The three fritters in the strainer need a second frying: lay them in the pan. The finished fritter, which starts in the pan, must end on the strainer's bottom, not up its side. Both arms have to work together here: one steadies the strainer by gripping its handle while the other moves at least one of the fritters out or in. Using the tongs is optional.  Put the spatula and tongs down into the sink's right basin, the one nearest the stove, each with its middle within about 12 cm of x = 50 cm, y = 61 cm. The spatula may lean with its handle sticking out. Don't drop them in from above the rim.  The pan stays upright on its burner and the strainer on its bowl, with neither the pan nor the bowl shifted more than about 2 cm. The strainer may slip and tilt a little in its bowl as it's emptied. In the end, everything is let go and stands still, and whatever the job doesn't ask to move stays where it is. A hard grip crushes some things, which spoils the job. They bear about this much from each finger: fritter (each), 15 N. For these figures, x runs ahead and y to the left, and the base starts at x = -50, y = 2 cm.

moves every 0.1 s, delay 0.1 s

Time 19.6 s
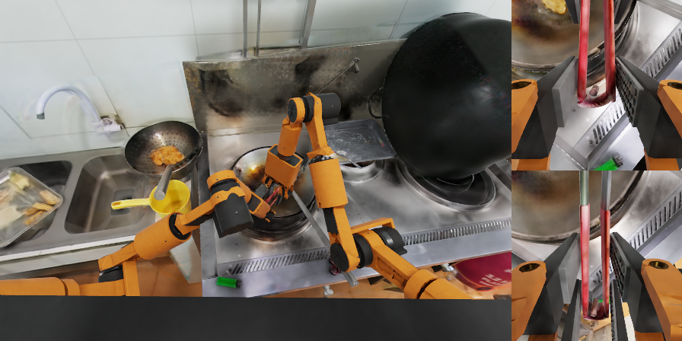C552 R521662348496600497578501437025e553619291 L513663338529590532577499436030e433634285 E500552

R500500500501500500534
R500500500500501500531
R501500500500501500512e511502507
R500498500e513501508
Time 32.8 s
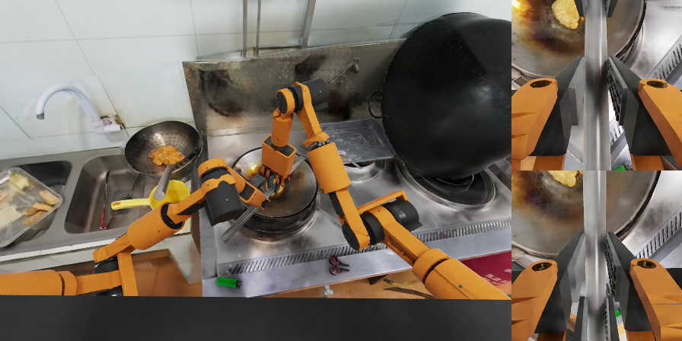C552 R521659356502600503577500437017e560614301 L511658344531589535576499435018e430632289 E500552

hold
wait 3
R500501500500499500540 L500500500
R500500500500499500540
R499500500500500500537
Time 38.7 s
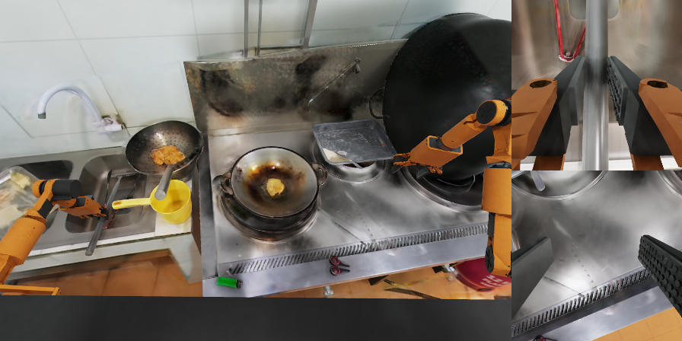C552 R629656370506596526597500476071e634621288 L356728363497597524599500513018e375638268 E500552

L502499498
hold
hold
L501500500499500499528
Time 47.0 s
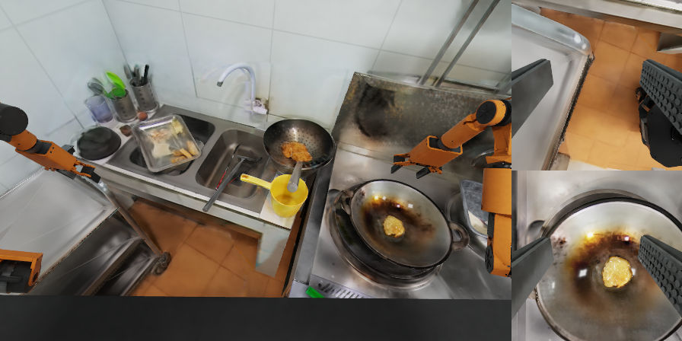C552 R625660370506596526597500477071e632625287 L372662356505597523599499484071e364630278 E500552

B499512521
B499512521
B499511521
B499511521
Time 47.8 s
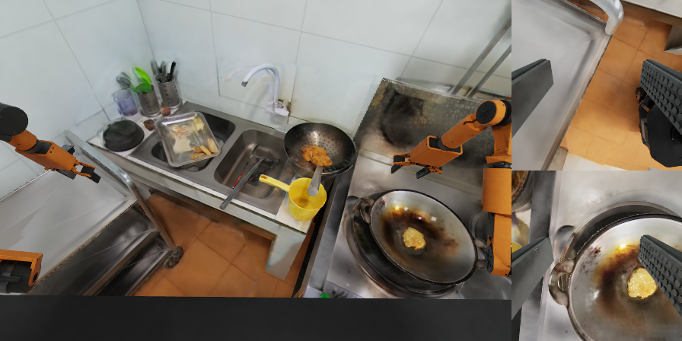C552 R625662375505596526598500478071e633627292 L373664358504597523599499485071e366632280 E500552

B513503520
B514502521
B515502521
B515502521
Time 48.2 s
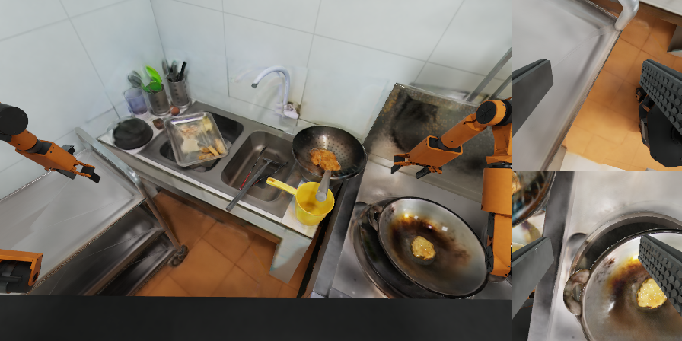C552 R621655376505596526598500478071e628620293 L368657360504597523599499485071e361625281 E500552

B515501521
B515501521
B515501521
B515501521
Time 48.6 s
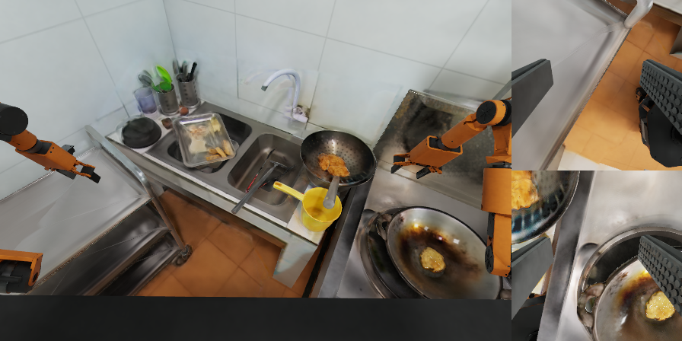C552 R628657374506596526597500477071e634622291 L375659361505597523599499484071e366627283 E500552

B515502521
B515502520
B515502521
B515501521
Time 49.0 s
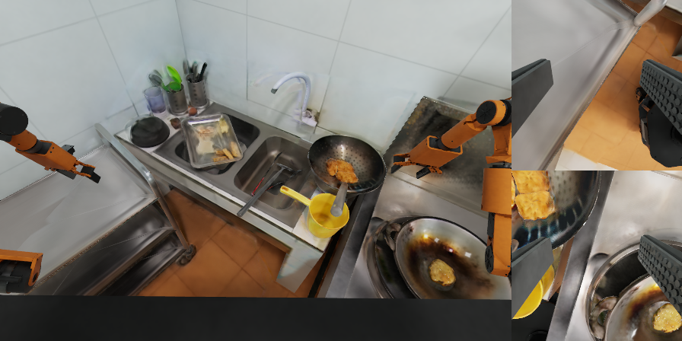C551 R628655376506596526597500477071e635620293 L376657364505597523599499483071e367625285 E500552

B514501521
B514501521
B514501521
B515501521
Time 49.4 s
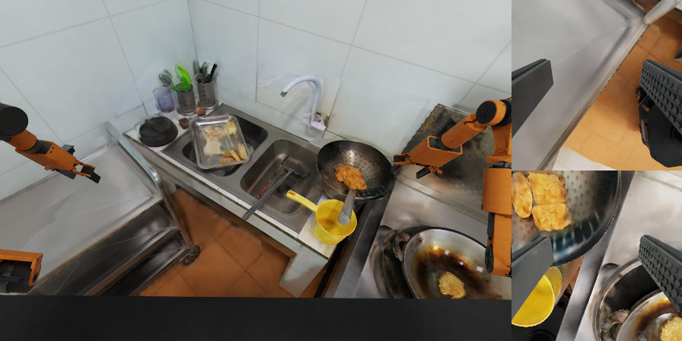C553 R627659372506596526597500477071e633624289 L374660360505597523599499484071e366628282 E500552

B515501521
B515501520
B515502520
B515502521
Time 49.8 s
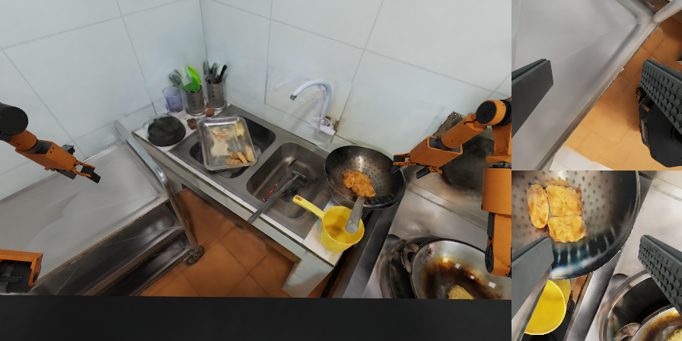C552 R627654377505596526598500478071e634619295 L375656361505597523599499485071e367624283 E500552

B515502521
B515501521
B515501521
B515501521
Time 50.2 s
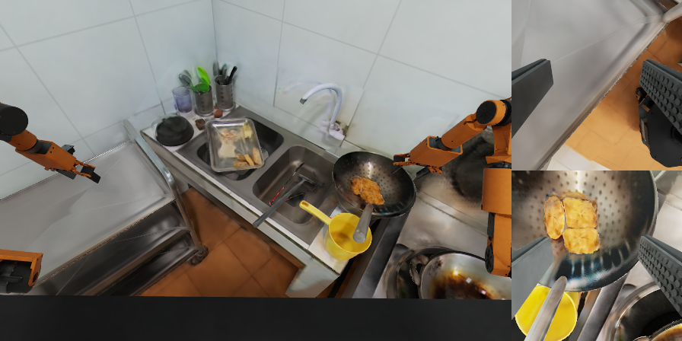C552 R631655374505596526598500478071e639620291 L379657358505597523599499485071e371625280 E500552

B515501521
B511501515
B507500509
hold
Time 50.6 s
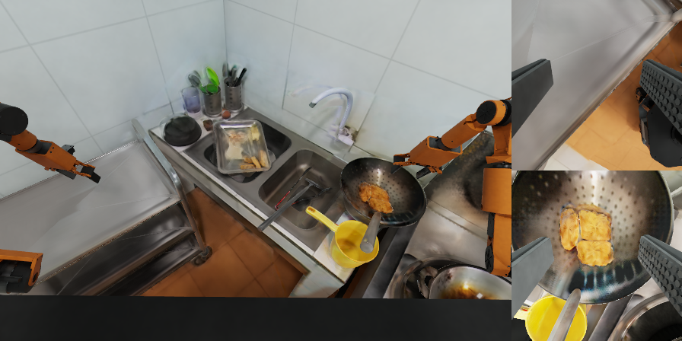C552 R628656374506596526597500476071e635621290 L376657363505597523599499483071e367626285 E500552

hold
hold
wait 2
L508501500500502499500
L515501501500504499500
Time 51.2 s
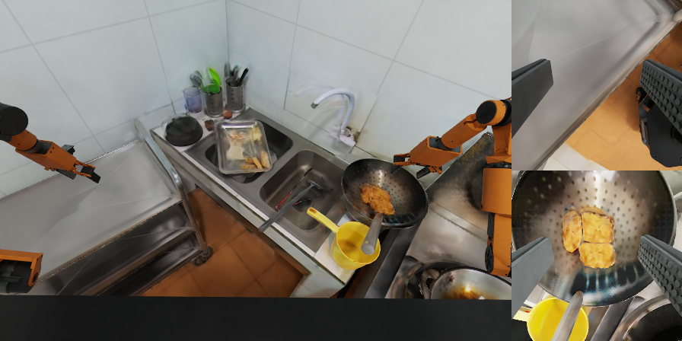C552 R629656373506596526597500476071e635621290 L377658363506597523598499482071e368626285 E500552

L531501503501508499500
L545501504502513498500
L558502505503516498500
L565502506503518498500
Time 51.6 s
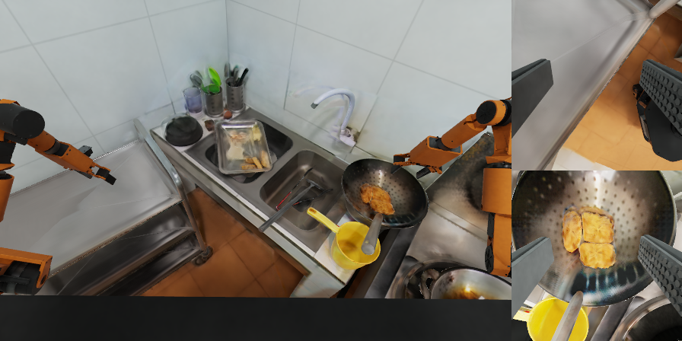C552 R629656373506596526597500476071e635621290 L395659364511597523594497465071e373627287 E500552

L568502505503519497500
L568501506503518497500
L567501506503518497500
L567501506503519498500
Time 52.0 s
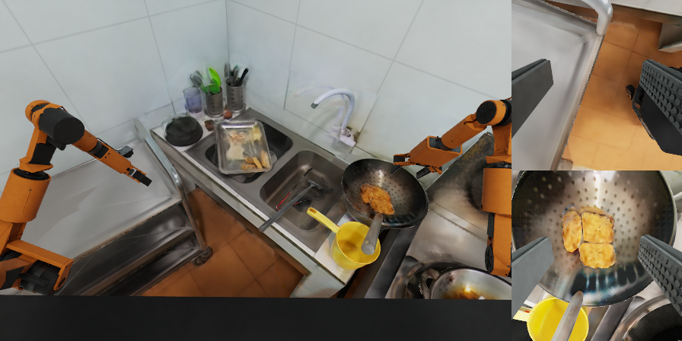C552 R629656373506596526597500476071e635621290 L423659366522595523580496440071e383629292 E500552

L567501504503519498500
L567500504504518497500
L568500501505519496500
L568500497506519496500
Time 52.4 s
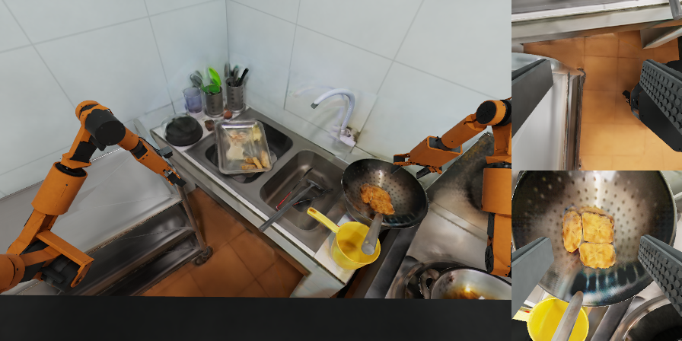C552 R629656373506596526597500476071e635621290 L452660368531593521560498420071e394629296 E500552

L567500493509519495500e525507498
L567499490510520494500
L566500485511519493500
L565499483513519493500
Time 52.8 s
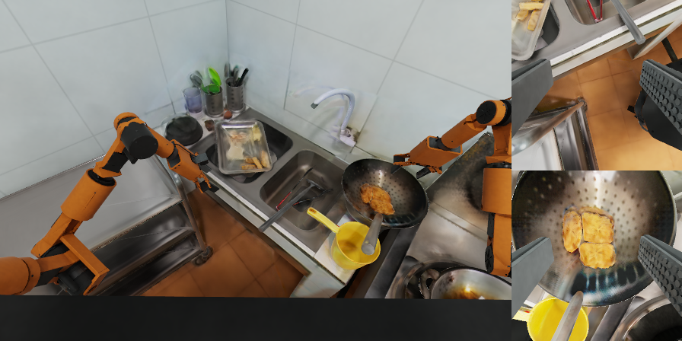C552 R629656373506596526597500476071e635621290 L480659364545586523534507406071e403631294 E500552

L564499478514519492500
L563498475515519491500
L561498470517519490500
L559497468517519489500
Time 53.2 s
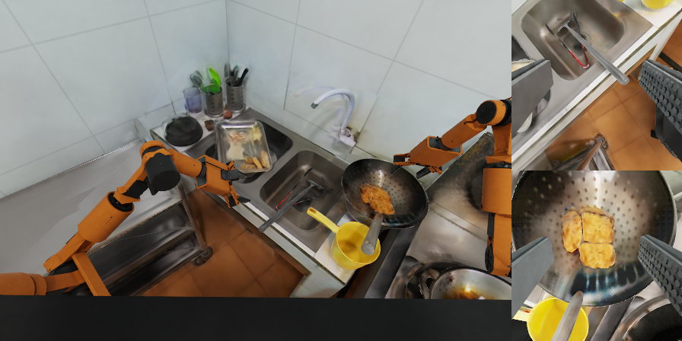C552 R629656373506596526597500476071e635621290 L507658354563573526507528404071e407637286 E500552

L557497465518519488500
L556496463519518487500
L554497460519518487500
L554497460519518487500
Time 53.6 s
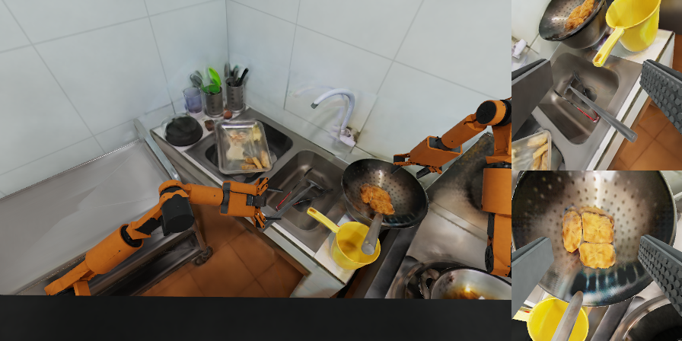C552 R629656373506596526597500476071e635621290 L532656338582552524489555417071e408643276 E500552

L554497460519518487500e509509480
L554496460519518486500e513505488
L549495464516515487500
L542496469514514489500
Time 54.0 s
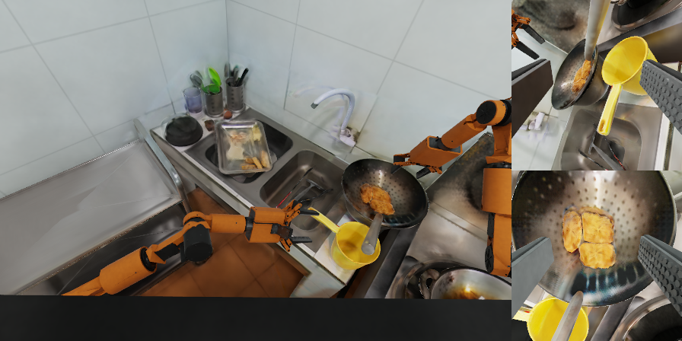C552 R629656373506596526597500476071e635621290 L554655321595530512482579441071e410645272 E500552

L529497479510510493500
L517498490505505496500e513501498
L508499495503502498500e512505489
L503499497
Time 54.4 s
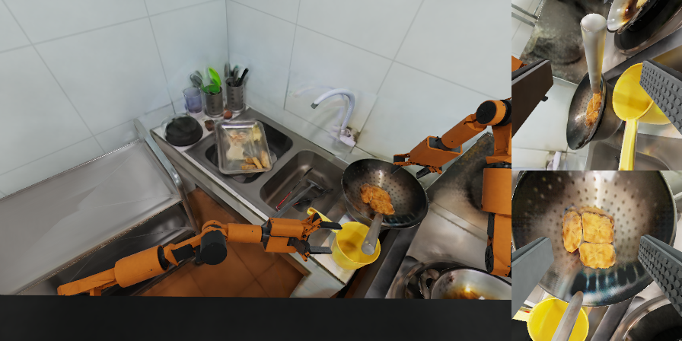C552 R629656373506596526597500476071e635621290 L563653315597522504483586452071e413643276 E500552

hold
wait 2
R496504501498500502495 L506501500
R493509501496501504495 L513502499
R487515503493501507495 L528504499499500500500e534501489
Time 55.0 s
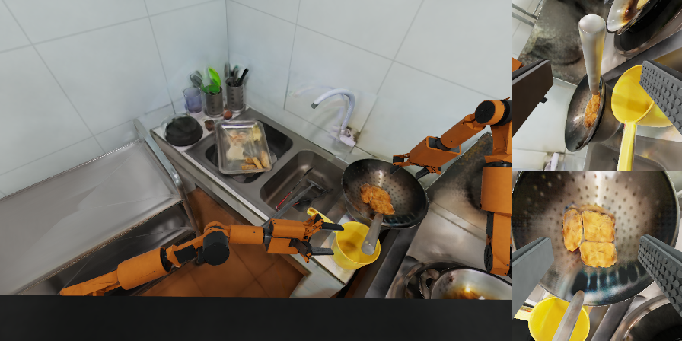C552 R628658373504597523597502475068e633620292 L565654315597522505483586452071e418643274 E500552

R482520504491501509491 L539506499498501500500e547498488
R480520505491502510491 L541505498
R480521505490502510492 L539504499
R480521505490501510500 L529503500
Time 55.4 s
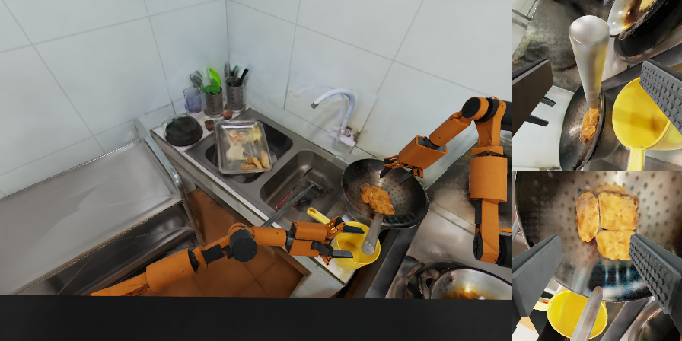C552 R621667374490599508595512471057e629617297 L581658315597523504482585450071e432642272 E500552

R480520505491501510500 L521502501e523494496
R484515504493501508500 L512501501499500500495e516497493
R489510503495501505500 L507499499499500500495
R495505502498501503500 L502500500500500500495
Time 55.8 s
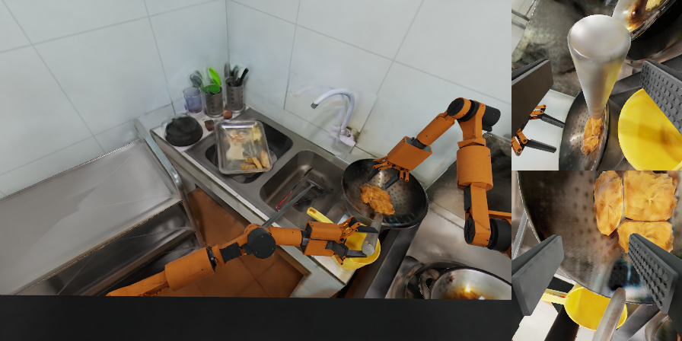C552 R614674376478598498593520468057e625614303 L587658315597523503482585451067e440640272 E500552

R498501501 L500501500500500500491
L500500500500500500491
L500500500500500500491
L500500500500500500491
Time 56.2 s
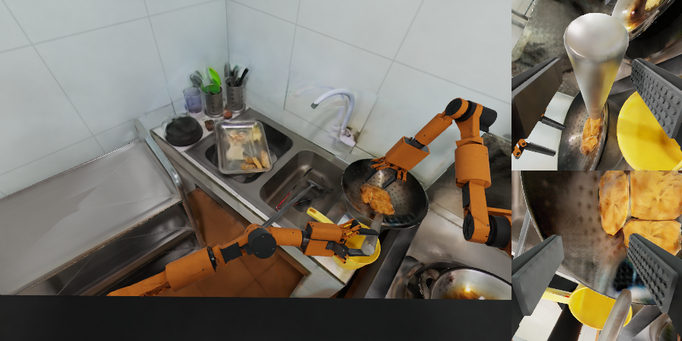C552 R614674376477597498592521468057e625613304 L588658314597523503482585450056e440639271 E500552

L500500500500500500491
L500500500500500500491
L500500500500500500491
L500500500500500500491
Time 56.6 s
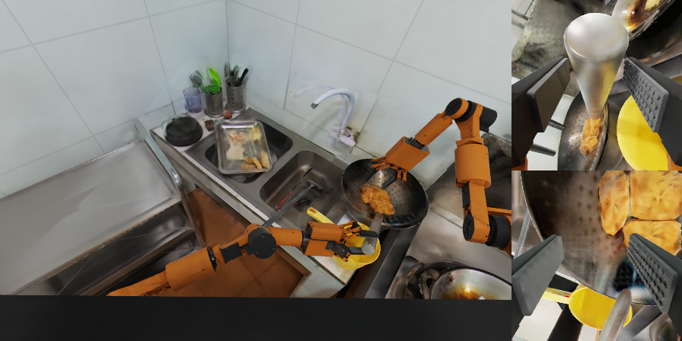C552 R613674376477597498592521468057e625613304 L588658314597523503482585450043e440639271 E500552

L500500500500500500491
L500500500500500500491
L500500501500500500491
L500500500500500500491
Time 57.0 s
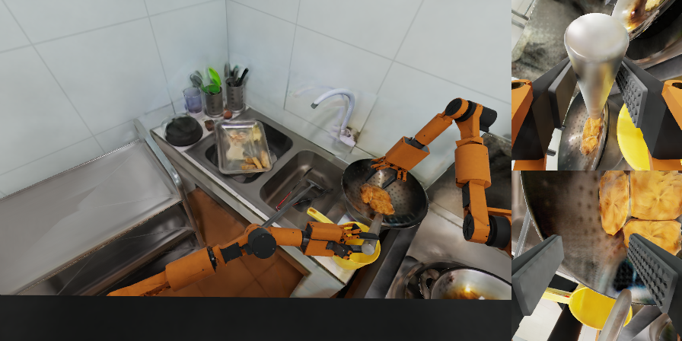C552 R613674376477597498592521468057e625613304 L588658314597523503482585450031e440640271 E500552

L500500500500499500491
L500501500500500500495
L500501500500500500495
L500500500500500500495
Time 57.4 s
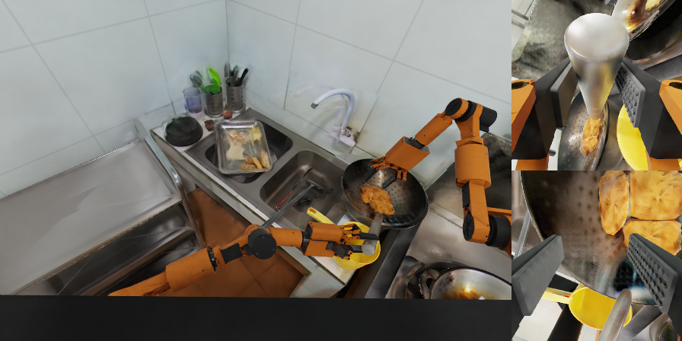C552 R613674376477597498592521468057e625613304 L588658314597523503482585450031e440640271 E500552

L500500500500500500505
hold
hold
R498506497
R495512494
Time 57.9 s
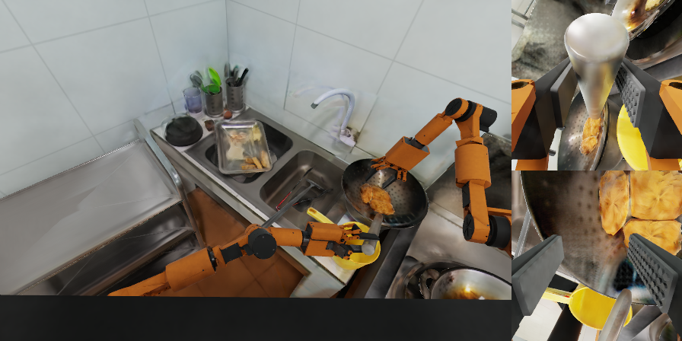C552 R613675376477597498592521468057e624614302 L588658314597523503482585450031e440640271 E500552

R490524487
R486532483500501499500
R487533485
R490529489
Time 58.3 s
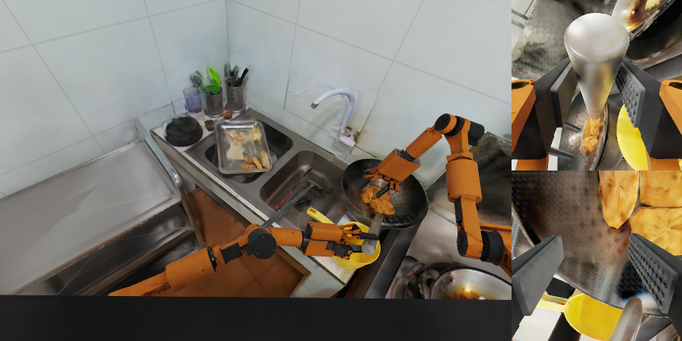C552 R609686370478598498592520467057e623620297 L588658314597523503482585450031e440640271 E500552

R495522494
R499517497
R505510499
R509507498
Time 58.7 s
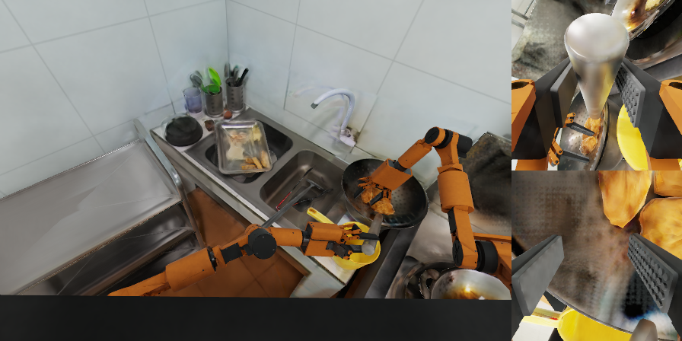C552 R608693369478598498592520467057e622624294 L588658314597523503482585450031e440640271 E500552

R510505499
R510505501
R508504506
R506504509
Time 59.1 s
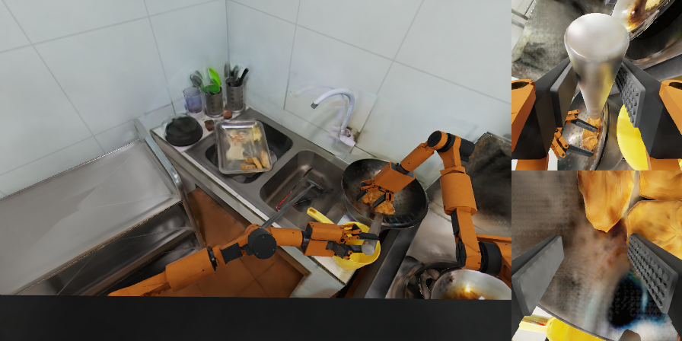C552 R612695369478597498592520467057e623623295 L588658314597523503482585450031e440640271 E500552

R505503511
R504503511
R504503511
R504503511
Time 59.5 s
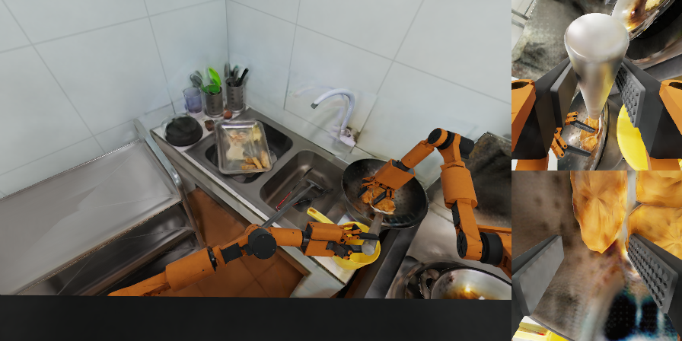C552 R614696374478597498592520467057e623619299 L588658314597523503482585450031e440640271 E500552

R504502510
R503502508
R502501504500500500495
R501500502500500500495
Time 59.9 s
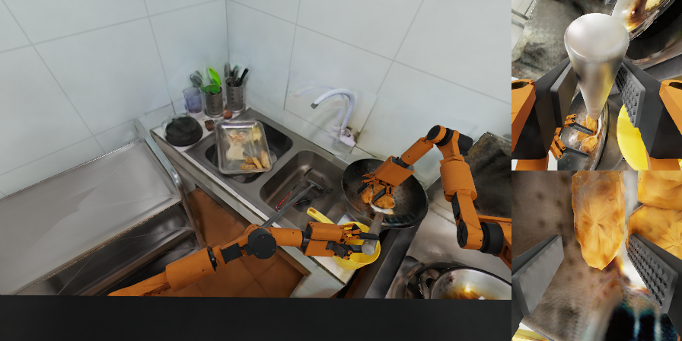C552 R615697377478597498592521467056e623616302 L588658314597523503482585450031e440640271 E500552

R500500501500500500495
R500499501500500500495
R500499500500500500495
R500500500500500500495
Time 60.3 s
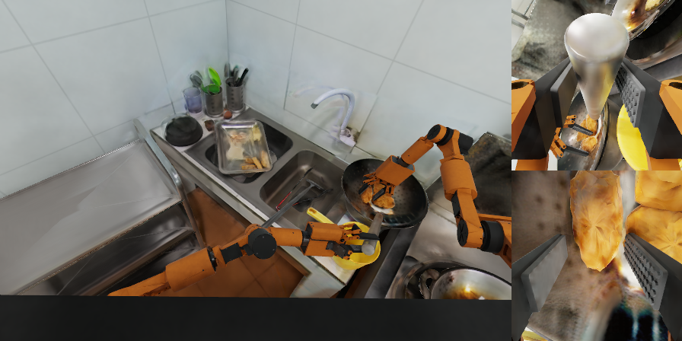C552 R616697377478598498592520466048e623616302 L588658314597523503482585450031e440640271 E500552

R500500500500500500495
R500499500500500500495
R500499500500500500495
R500500500500500500495
